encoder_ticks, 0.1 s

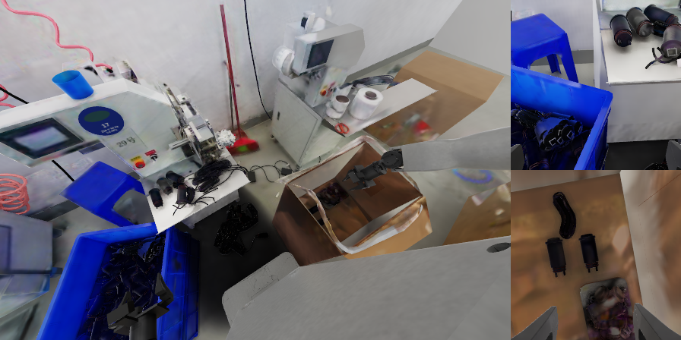R joints -19 -102 75 106 -23 11 27, 272 -534 58, 16 38 -91, 98 -18 10, 47. L joints -51 1 17 -132 9 13 11, 315 326 130, 94 1 -35, 1 -100 -1, 89. Torso joints -327. Base. Head -30 58. Camera 182 22 741, 46 -27 -85, -49 -87 1
1827,885,2896,3249,1788,2174,2360,47,1471,2061,2236,543,2150,2197,2174,89,-327,0,0,2048,1711,2704

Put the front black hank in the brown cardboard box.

1837,874,2892,3256,1785,2177,2364,48,1471,2061,2236,543,2150,2197,2174,89,-327,0,0,2048,1711,2704
